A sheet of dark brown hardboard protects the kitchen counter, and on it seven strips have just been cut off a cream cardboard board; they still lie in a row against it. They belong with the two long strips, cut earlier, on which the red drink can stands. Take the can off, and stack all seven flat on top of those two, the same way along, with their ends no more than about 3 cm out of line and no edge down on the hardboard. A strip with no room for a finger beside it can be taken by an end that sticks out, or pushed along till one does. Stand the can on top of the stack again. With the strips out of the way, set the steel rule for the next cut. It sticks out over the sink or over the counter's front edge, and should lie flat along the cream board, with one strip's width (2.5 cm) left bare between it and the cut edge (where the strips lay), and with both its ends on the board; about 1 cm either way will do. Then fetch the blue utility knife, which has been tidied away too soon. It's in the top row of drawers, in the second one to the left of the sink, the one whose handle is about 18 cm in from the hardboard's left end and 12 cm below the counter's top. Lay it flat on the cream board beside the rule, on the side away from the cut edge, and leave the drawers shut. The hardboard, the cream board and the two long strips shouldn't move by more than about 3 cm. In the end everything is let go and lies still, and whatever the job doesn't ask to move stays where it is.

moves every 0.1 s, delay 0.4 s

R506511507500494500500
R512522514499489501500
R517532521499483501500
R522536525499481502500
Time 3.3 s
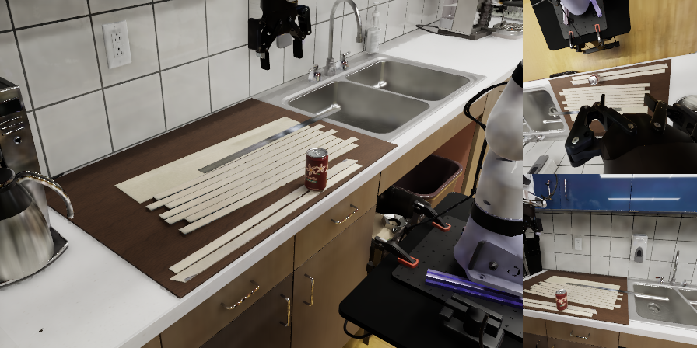C529 R513578506507600501424506435086e619504459

R523533524500481502500
R524532523500481502500
R525532523501480502500
R524529521501481502500
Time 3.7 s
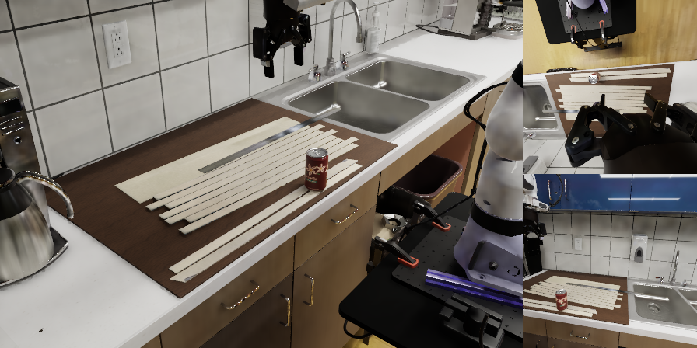C529 R515585509507600500431505428086e619504460

R525530523501481502500
R525531524501480502500
R524531524502481502500
R524533523502480502500
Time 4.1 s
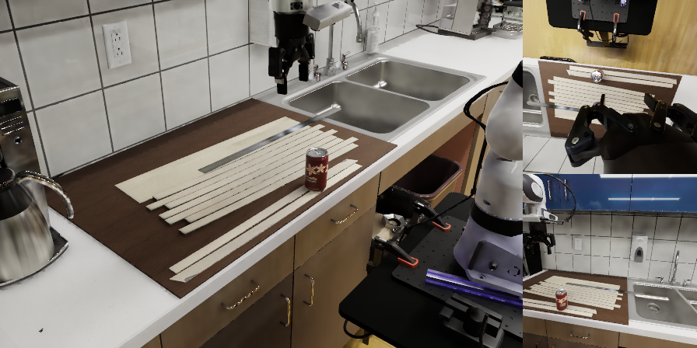C529 R520596516506600499446503416086e620504461

R522536522501480502500
R520535521501480502500
R518537521501480502500
R516537520501480502500
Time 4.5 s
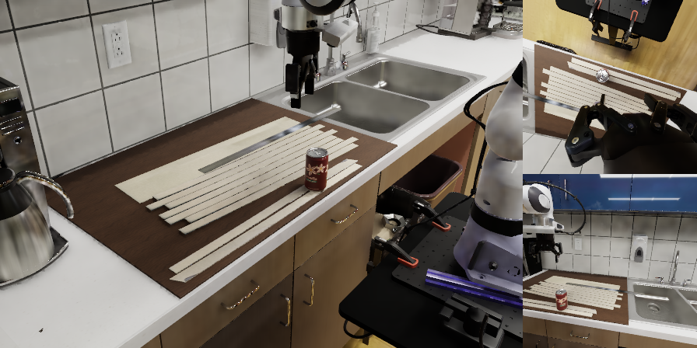C529 R527607523504600499465501406086e621504462

R514535518501481501500
R510525514501486501500
R507521512501488500500
R505517511501489501500
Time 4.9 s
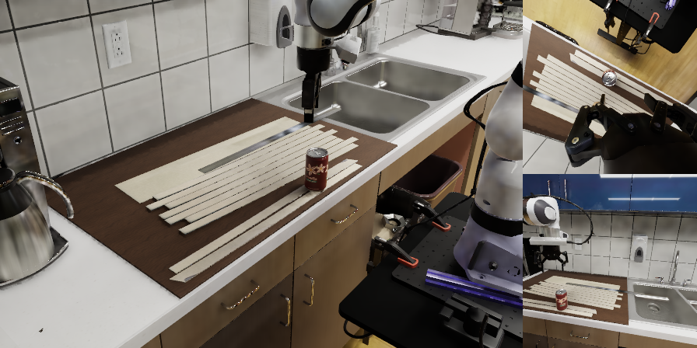C529 R532619528502600499483500401086e620504464

R505516510501490501500
R505515509501491501500
R505513508501492501500
R504511508501493501500
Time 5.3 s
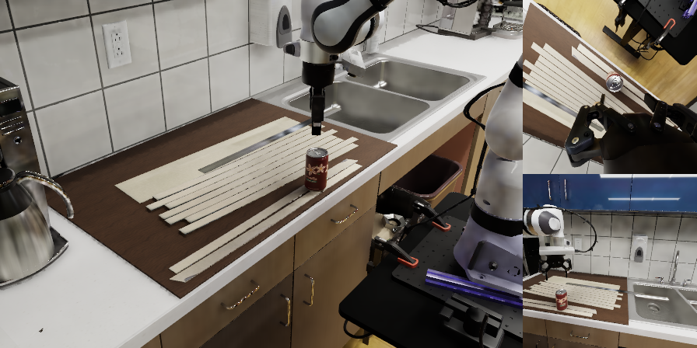C529 R534626530501600499495499400086e618504467

R503509507501494501500
R503509507501494501500
R503509507501494501500
R503506506501496500500
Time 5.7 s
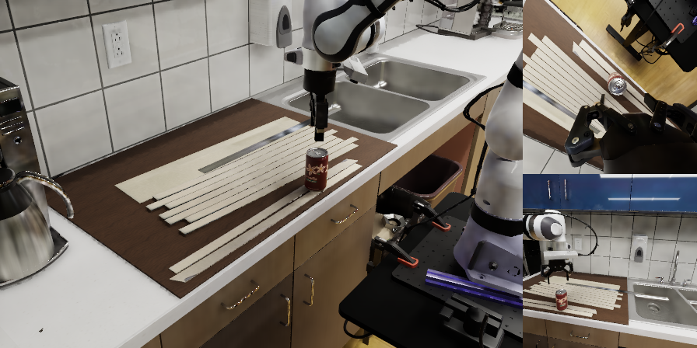C529 R535630531501600499503499400086e616504469

R502504506
R501501505
R501500506
R501499506
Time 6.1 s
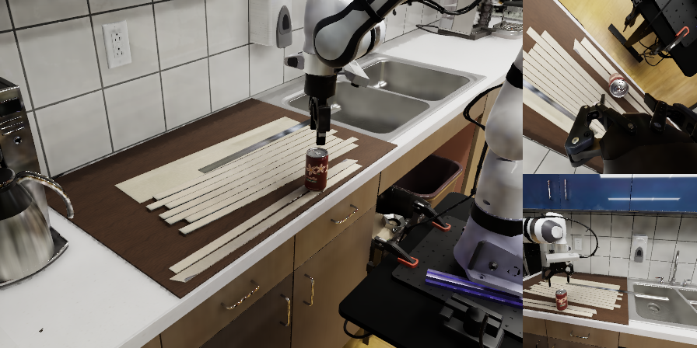C529 R536633532501600499508499400086e615504470

R501499506
R501499505
R501500504
R501500502
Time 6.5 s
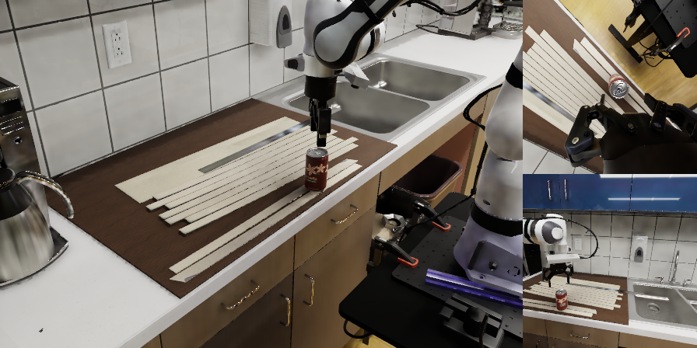C529 R536634532501600499508499400086e614505470

hold
hold
hold
hold
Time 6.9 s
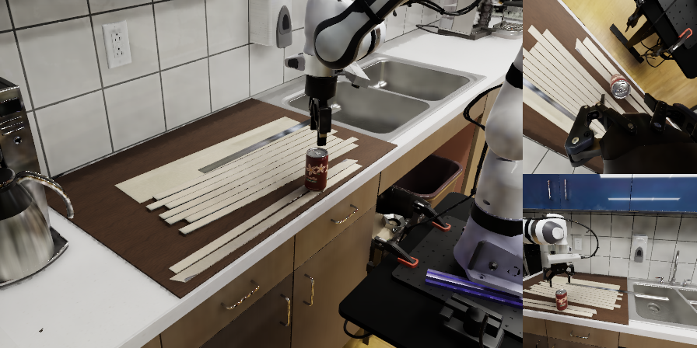C529 R536634533501600500509500400086e614505470

R500511500
R501523500
R502532500
R502535500
R502532500
R501522500
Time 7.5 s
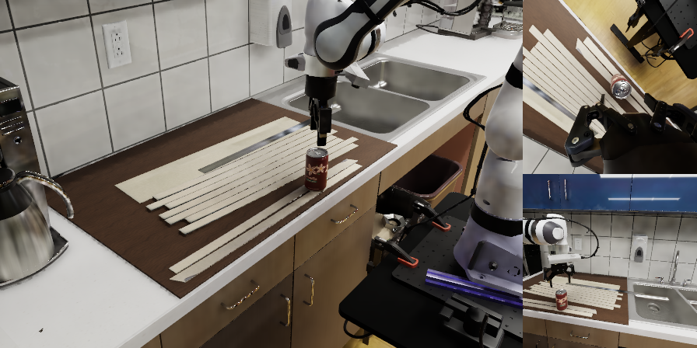C529 R536635534500600500509500400086e613505472

R501517500
R500513500
R501512500
R501511499
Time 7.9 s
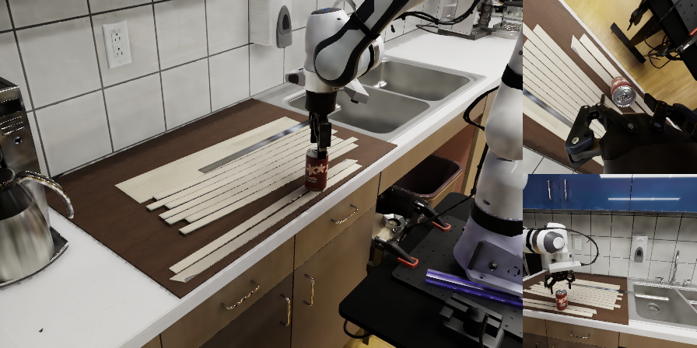C529 R537644534501600500510500400086e609506475

R501511499
R501510499
R501510499
R501509499
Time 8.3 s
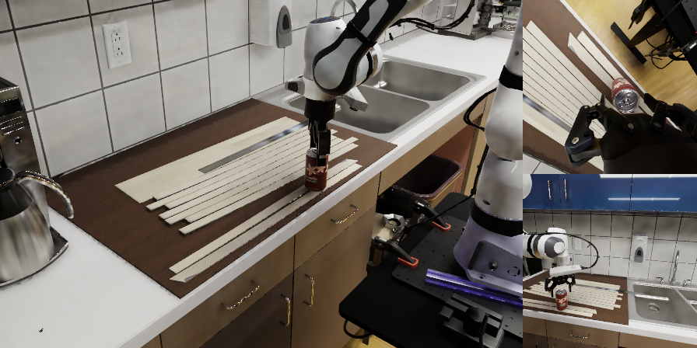C529 R537648534501600500510500400086e606507477

R501506499
R501503499
hold
hold
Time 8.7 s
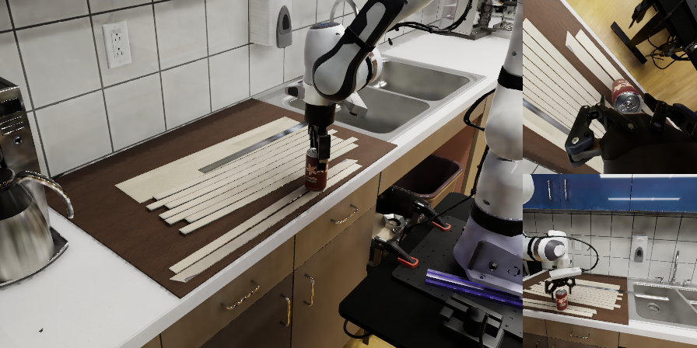C529 R537652534501600500510500400086e604508479

hold
R501500498499500501460
R501500498499500501460
R500500498499500501460
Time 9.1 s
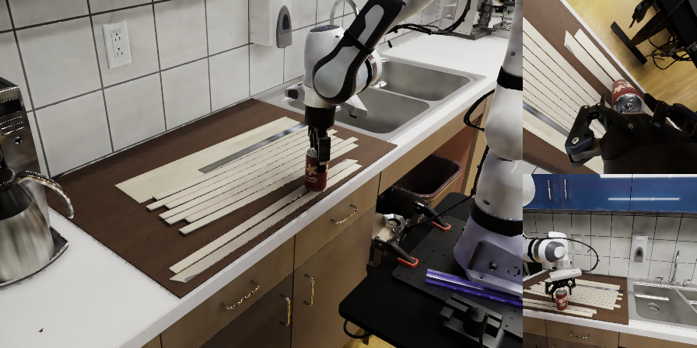C529 R537652534501600500510500400086e603508479

R499499498500501501460
R498486501500497501460
R496472504500494500460
R490471517500491500460
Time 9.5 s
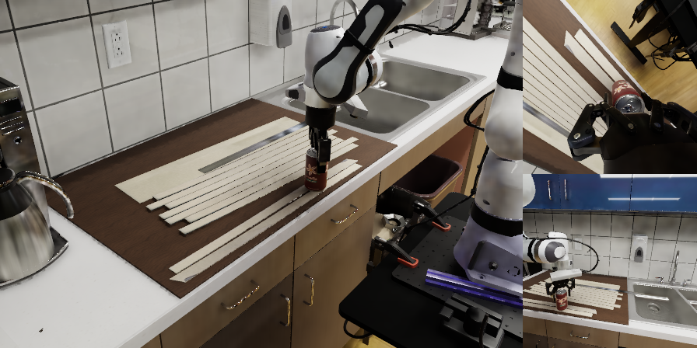C529 R537653534501600500510500401070e603508479

R484472530499490500460
R481478537499490499490
R479486543499490499490
R476494545498490498490
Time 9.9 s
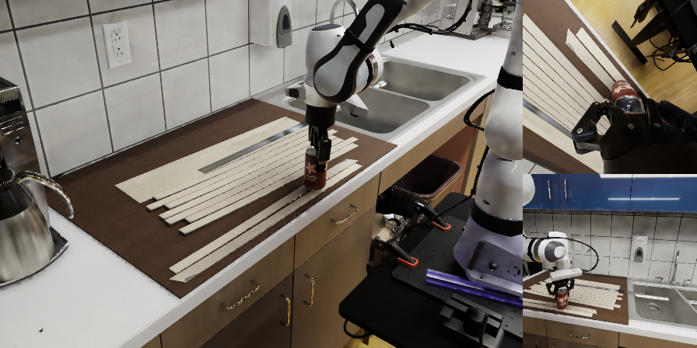C529 R537651534500600500514500401058e603508479

R474499544498491497490
R472502545498491497490
R471502546498490497490
R472501546498490498490
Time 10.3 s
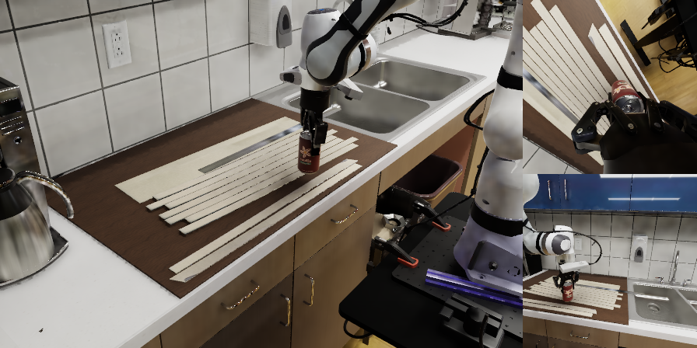C529 R533644544498600502524502403058e603508480

R472500547497490498490
R471499547497490498490
R471499545497491498490
R470500545498491498490
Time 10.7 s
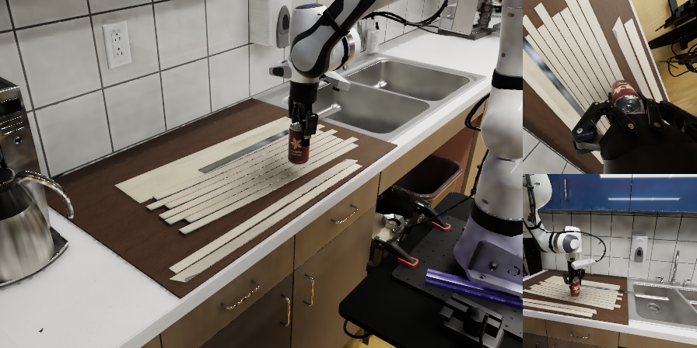C529 R527645556499600502533502406058e597512487

R469500545498490498490
R469500544498490498490
R469500545497490498490
R469500546497490498490
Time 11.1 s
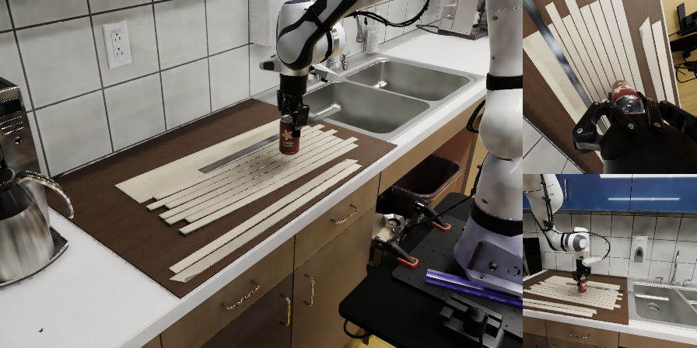C529 R521645570499600502542502409058e591517495

R470500545498491498490
R469500546498491499490
R469500546498490499490
R470500546498490498490
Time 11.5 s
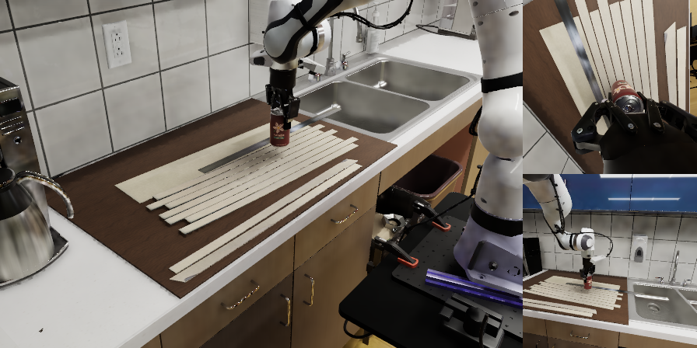C529 R515645582499600502551502414058e586524502

R470501547498490498490
R471501546499490498490
R473502544499491498490
R478502536499493498490
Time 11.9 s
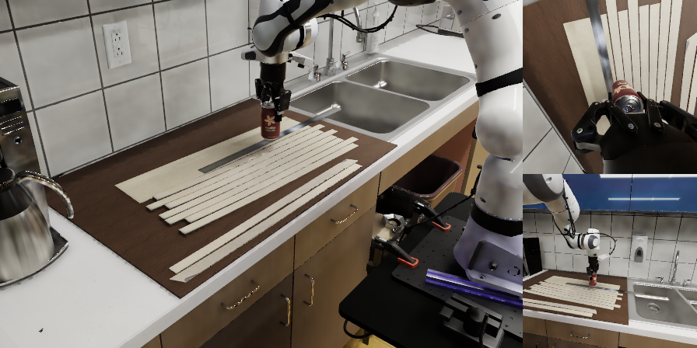C529 R508644594499600501559502419058e581533510

R482507529500494498490
R486511523500494498490
R489512518500495497490
R491511514500495497490
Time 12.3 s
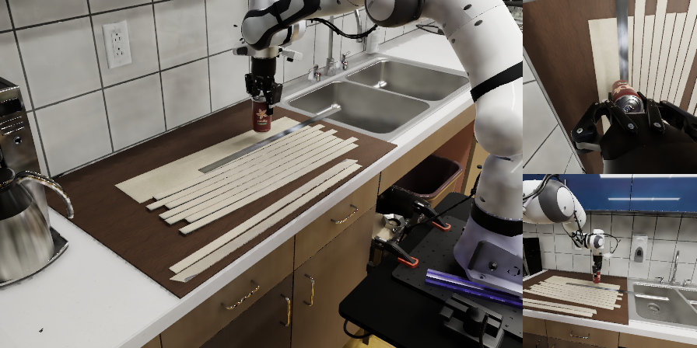C529 R501645607498600500567501426058e577546518

R492508512500496498490
R494504509500497498490
R497504507
R498504505
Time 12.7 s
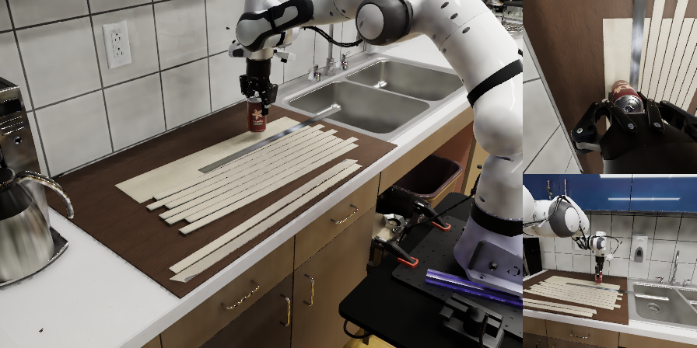C529 R498648611499600500571501429058e574554521

R499505503
R499505502
R499503502
R499500503
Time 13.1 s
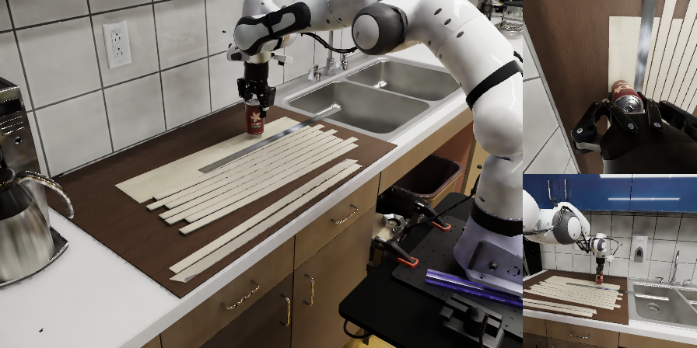C529 R497651613498600500573501431058e573559523

R498498503
R499498502
R499498502
R499498502
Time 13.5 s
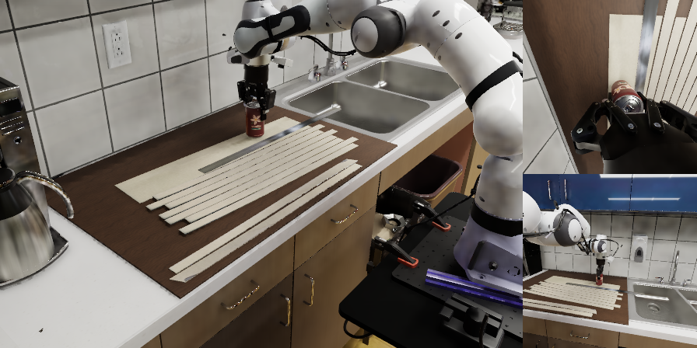C529 R497653614499600500573501432058e573561523

R499498502
R499498502
R499498502
R499498501
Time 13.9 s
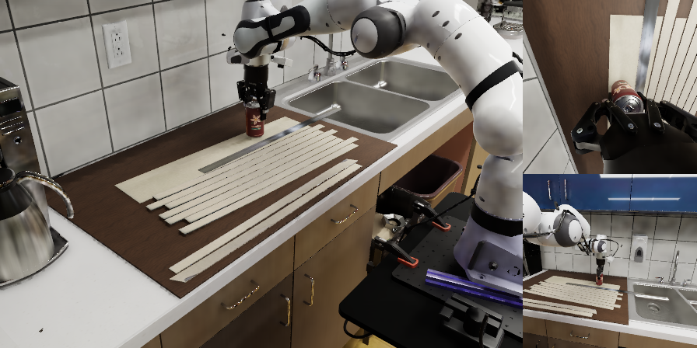C529 R497653614499600500573500432058e573561524

hold
hold
hold
hold
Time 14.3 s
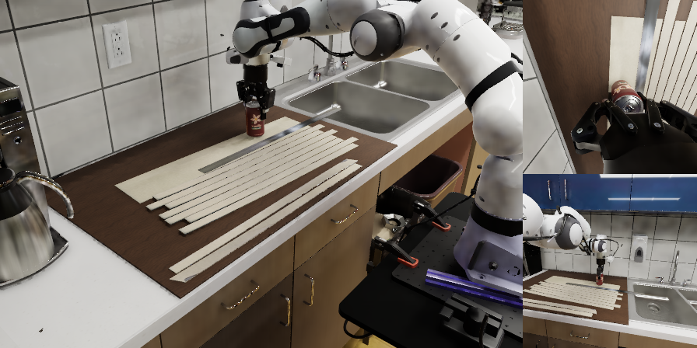C529 R497653614500600500574500432058e573563524

hold
hold
R500500499500499500517
R500500499500499500517
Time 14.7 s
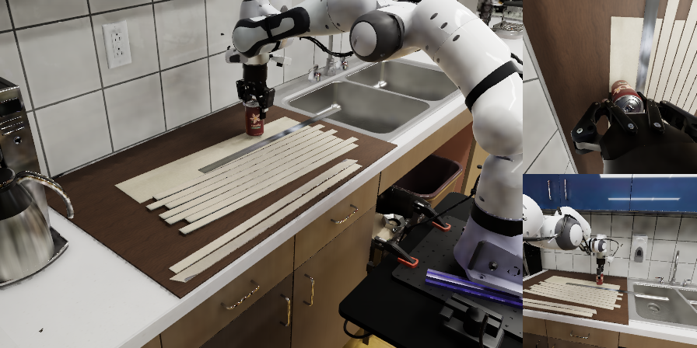C529 R497652614500600500573500432058e573564524

R500500499500499500517
R500500499500499500513
hold
hold
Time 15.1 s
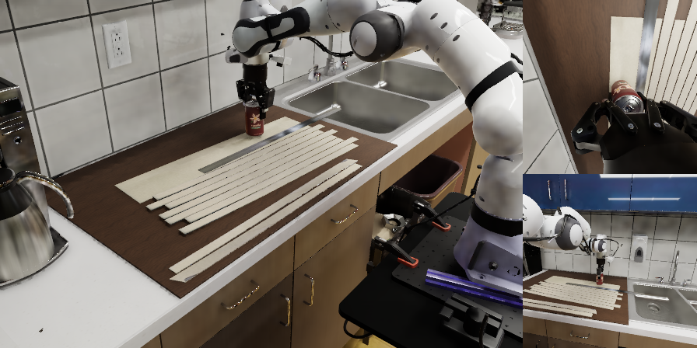C529 R497652614500600500573500432061e573564524

hold
R501501499
hold
hold
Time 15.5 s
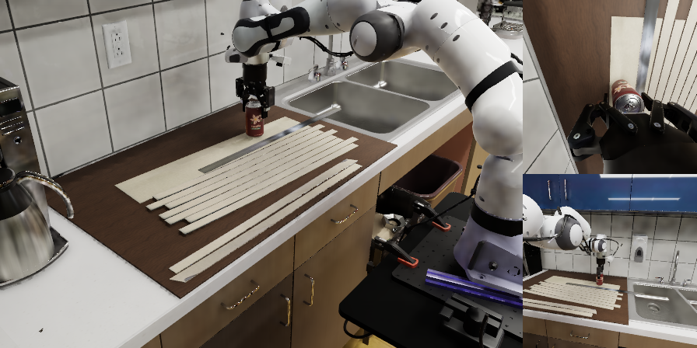C529 R496652614500600500573500432076e573564524

R501501499
hold
R501488499500500499500
R501474499501500499500
R505454499502501498500
R509437498503501497500
R523443496503502496500
R536456494503503496500
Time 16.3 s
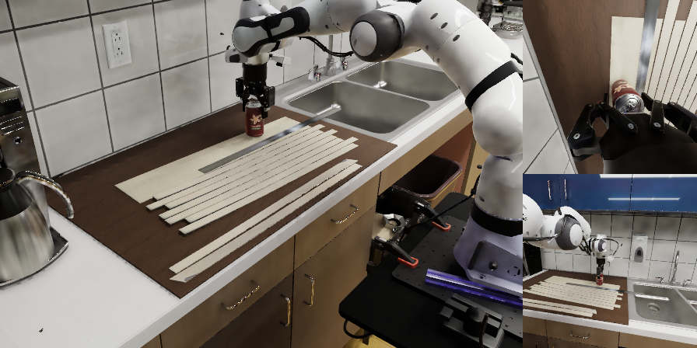C529 R496652614500600500574500432076e573563524

R544473492502504495500
R551492491502504496500
R553505493502504497500
R554512492503503498500
